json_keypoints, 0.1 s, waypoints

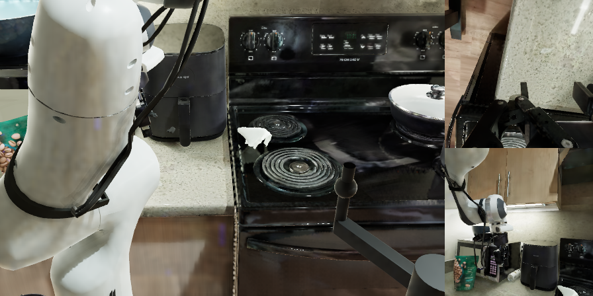R 454 -53 202, 12 -16 -98, 98 20 8, 59. Camera -500 -155 697, 86 -7 -51, -8 -100 0
{"arm": {"points": [439.9, -34.2, 319.5, 414.8, -60.8, 198.5, 492.5, -45.1, 205.1]}}

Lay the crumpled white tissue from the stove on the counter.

{"arm": {"points": [460.2, -59.6, 317.5, 437.5, -91.4, 197.3, 514.6, -72.6, 204.1]}}
